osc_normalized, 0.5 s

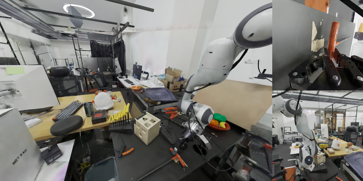R 436 120 33, 14 74 -66, 15 64 76, 17. Camera 324 529 564, 71 -61 -35, -65 -76 1

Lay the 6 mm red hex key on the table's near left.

[-0.002, -0.003, 0.003, -0.005, 0.005, 0.000, 0.99]
